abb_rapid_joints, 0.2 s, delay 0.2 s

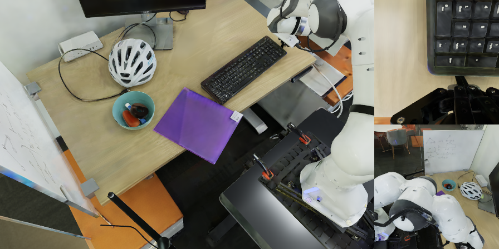R joints -25 52 -16 -99 21 156 35, 517 -454 22, 7 -13 -99, 100 3 7, 1. Camera 121 510 987, 34 -30 -89, -65 -76 1
MoveAbsJ [-24.8,51.6,-16.2,-98.6,20.7,156.1,34.8], vmax, fine, tool0;
g_MoveTo 0.7;

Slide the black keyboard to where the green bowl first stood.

MoveAbsJ [-24.4,50.7,-16.6,-100.6,20.6,156.8,35.5], vmax, fine, tool0;
g_MoveTo 0.2;
